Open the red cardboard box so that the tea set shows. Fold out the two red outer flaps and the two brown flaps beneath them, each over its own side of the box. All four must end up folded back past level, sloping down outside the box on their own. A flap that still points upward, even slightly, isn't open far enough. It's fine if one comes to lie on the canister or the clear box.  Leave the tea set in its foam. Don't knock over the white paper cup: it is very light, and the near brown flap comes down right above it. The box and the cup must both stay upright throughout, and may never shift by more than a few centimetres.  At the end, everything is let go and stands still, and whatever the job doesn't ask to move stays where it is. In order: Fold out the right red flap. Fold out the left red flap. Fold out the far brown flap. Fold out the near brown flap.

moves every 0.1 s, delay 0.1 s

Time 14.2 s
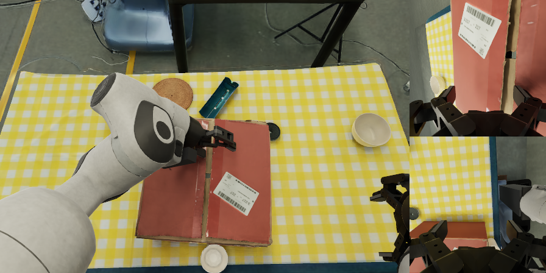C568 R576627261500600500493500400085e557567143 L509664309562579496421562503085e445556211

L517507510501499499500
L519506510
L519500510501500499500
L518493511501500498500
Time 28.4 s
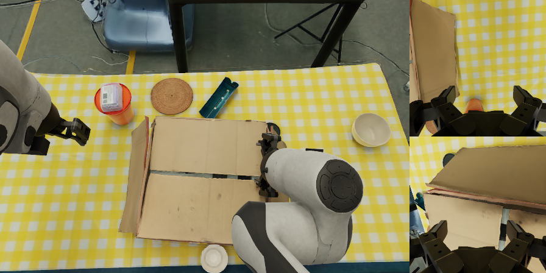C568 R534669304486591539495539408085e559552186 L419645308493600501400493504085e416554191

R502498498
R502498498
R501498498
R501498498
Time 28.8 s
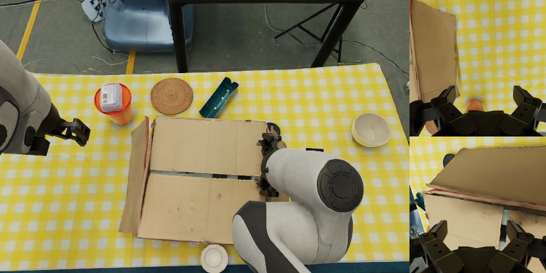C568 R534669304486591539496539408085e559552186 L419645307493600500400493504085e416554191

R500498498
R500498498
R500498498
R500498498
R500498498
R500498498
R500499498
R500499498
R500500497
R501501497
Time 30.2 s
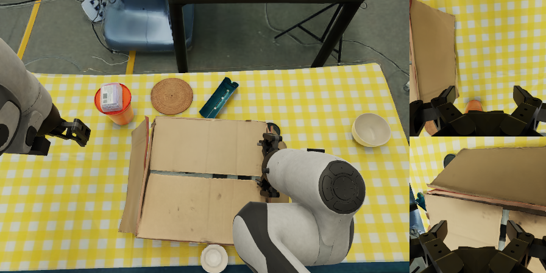C568 R534669304486591539495539408085e559552185 L419645308493600500400493504085e416554191

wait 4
R501505501
R502511501
R503514502
R502516504
R502516507
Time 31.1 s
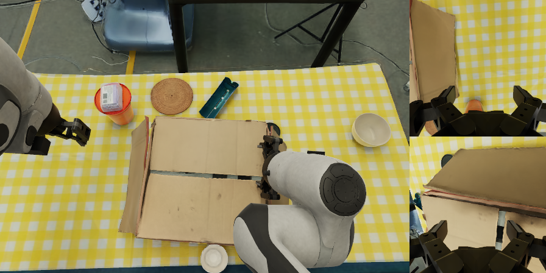C568 R535670302486591539495539408085e560552185 L419645308493600500400493504085e416554191

R501516510
R501516512
R500515513
R500515514
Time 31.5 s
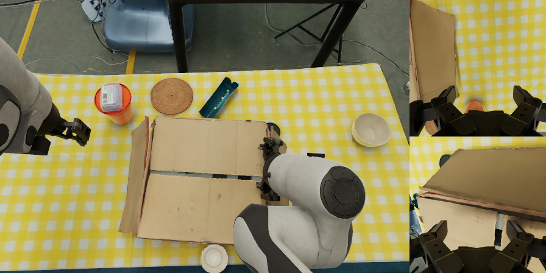C568 R535672302486591539495539408085e560552187 L419645308493600500400493504085e416554191

R500514515
R500515516
R501517517
R501517519
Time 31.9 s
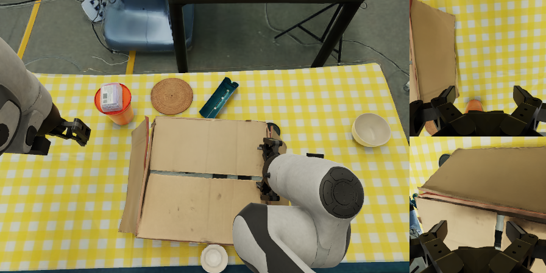C568 R535673302485591539495539408085e560552188 L419645308493600500400493504085e416554191

R501516520
R501513521502500499500
R501509522504500498500
R501502521508500498500
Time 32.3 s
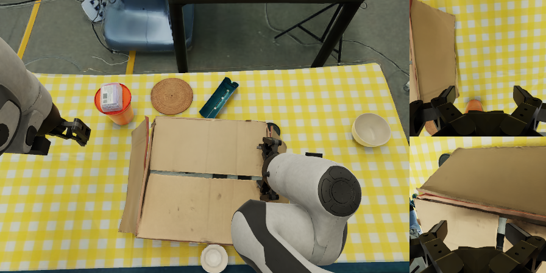C568 R535674304485590540495540408085e560552191 L419645308493600500400493504085e416554191

R501497519510501498500
R500489515512501498500
R501482512512501498500
R501471510511501498500
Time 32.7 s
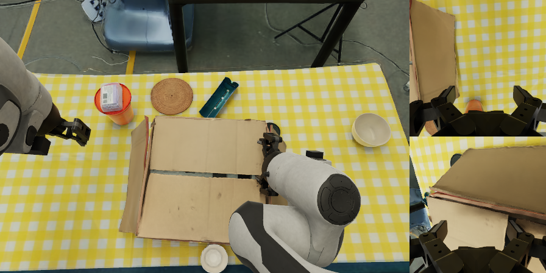C568 R535672307486587548496548412085e559552191 L419645308493600500400493504085e416554191

R501458511510501499500
R502444519509501499500
R503437525507501499500
R505434537503501499500
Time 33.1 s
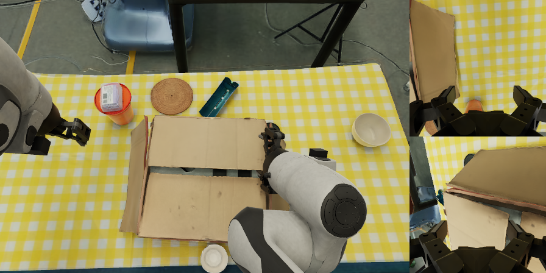C568 R535663309486582555496555416085e559552186 L419645308493600500400493504085e416554191

R506436548500501499500
R507450554495501499500
R507465557492502499500
R507478558489502499500
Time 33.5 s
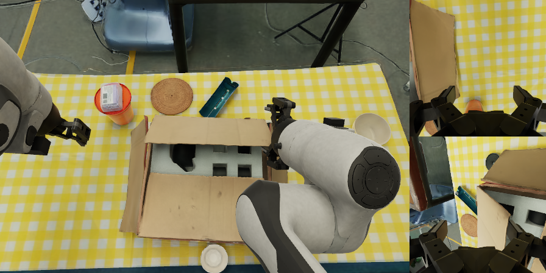C568 R535643318485582556496556417085e558553180 L419645308493600500400493504085e416554191

R506493549490502498500
R506502553490502498500
R507507557489502498500
R508508562487502498500
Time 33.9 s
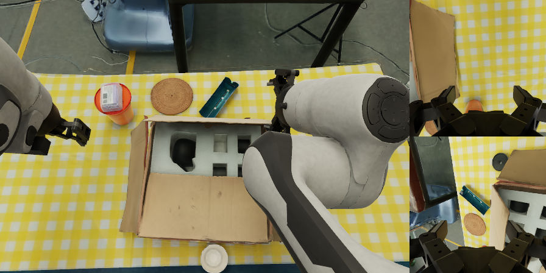C568 R535637329484586549496549413085e557552188 L419645308493600500400493504085e416554191

R508507555490502498500
R509510558490502498500
R510513559490502498500
R511515562489503498500
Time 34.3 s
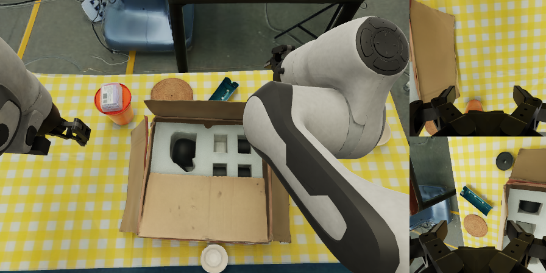C568 R535636340483590541497541409085e557553201 L419645308493600500400493504085e416554191

R512520561486503498500
R512527558483503498500
R509528531482502497500
R506526506483502496500
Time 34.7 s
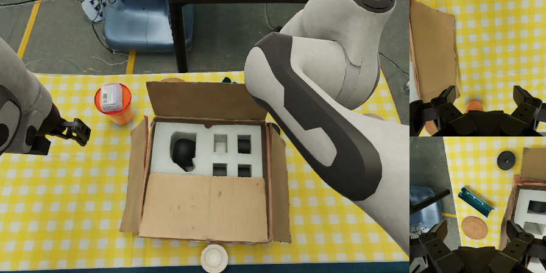C568 R535639351483594528497528404085e556556216 L419645308493600500400493504085e416554191

R504521490485503496500
R502515475487503495500
R500511467488502495500
R499510463489502494500
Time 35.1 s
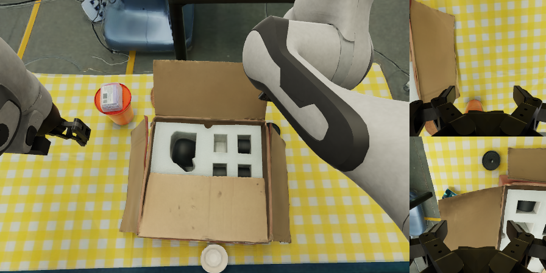C568 R534644347483598514498514401085e556559221 L419645308493600500400493504085e416554191

R499511457489502494500
R500512453488502494500
R500513450488502494500
R504511465491502494500
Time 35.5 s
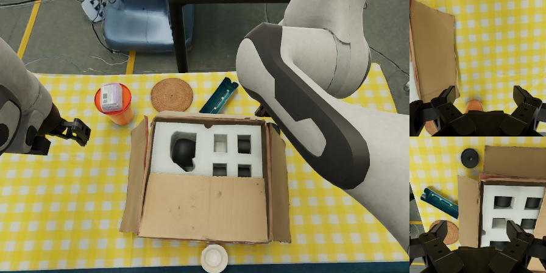C568 R531645335485599502499502400085e556557217 L419645308493600500400493504085e416554191

R504514465490502494500
R503517463488502493500
R502520458486502493500
R503518468489502493500
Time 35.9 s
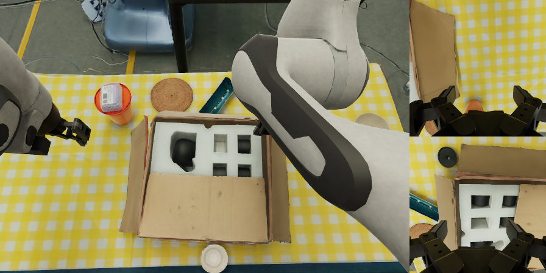C568 R529648323486599491499491400085e556556214 L419645308493600500400493504085e416554191

R503519467488502493500
R503521465487501493500
R502524461485501492500
R501528459484501492500
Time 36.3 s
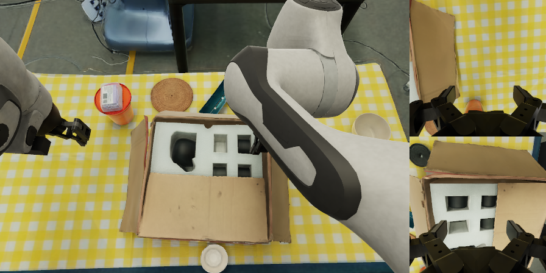C568 R527652312488597478500477403085e555555213 L419645308493600500400493504085e416554191

R501529461483501492500
R502529465484501493500
R503524477488501493500
R504524484490501494500
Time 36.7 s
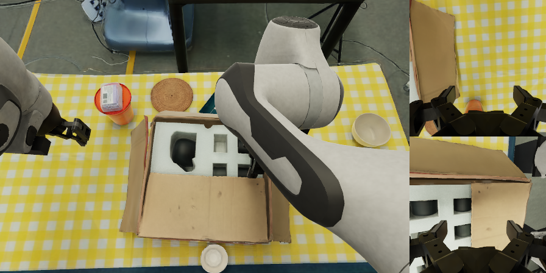C568 R526657298492592462500462407085e554556213 L419645308493600500400493504085e416554191

R503522488491501494500
R503522490491501494500
R503521492492502494500
R503519494493502495500
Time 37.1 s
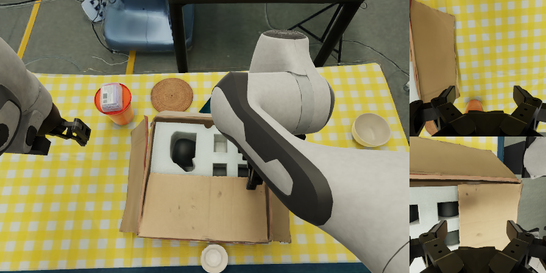C568 R525661292493589455499455411085e554556214 L419645308493600500400493504085e416554191

R503518496494501495500
R503516497495501495500
R503516497495501495500
R502515497495502495500
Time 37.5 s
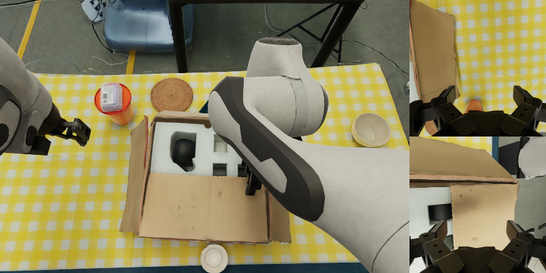C568 R525663289494587451499451413085e554556216 L419645308493600500400493504085e416554191

R503515499495502495500
R503513501496502496500
R503512504497501496500
R504511505498501496500
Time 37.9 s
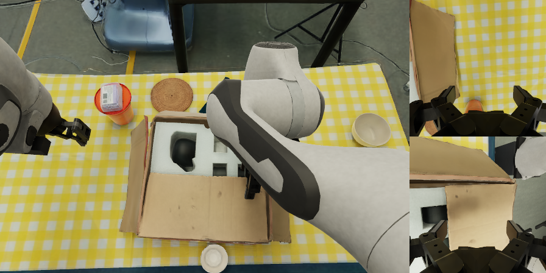C568 R525665288495586448498448414085e553557216 L419645308493600500400493504085e416554191

R503510505498501496500
R504510505498501496500
R504509506498501497500
R504507507499500497500
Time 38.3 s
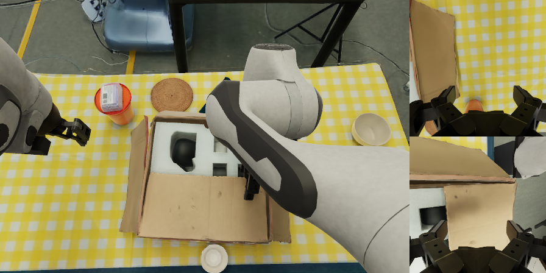C568 R524666287496585447497447415085e553557217 L419645308493600500400493504085e416554191

R504503507
R503500506
R502498504
R502497501
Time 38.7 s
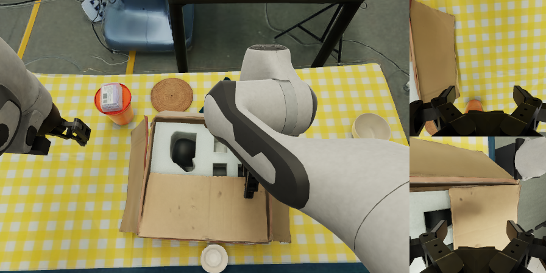C568 R525668289498585447496447416085e553558220 L419645308493600500400493504085e416554191

R502497499
R501498498
R501498497
R500499497
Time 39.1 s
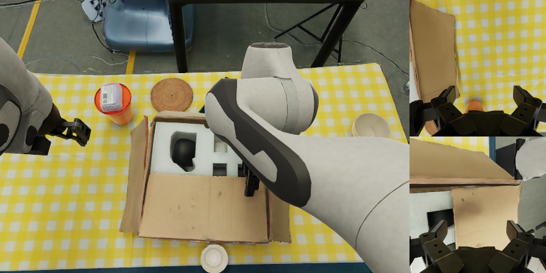C568 R525667289498585447496447415085e553558220 L419645308493600500400493504085e416554191

R500499498
R500499498
R500499498
R501499498
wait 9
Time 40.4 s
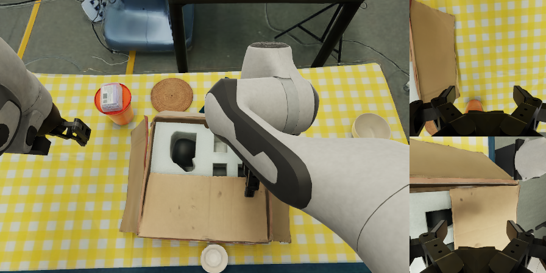C568 R525667289498585447496447415085e553558220 L419645308493600500400493504085e416554191

hold
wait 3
R499506503
R499512504501499500500
R499516504
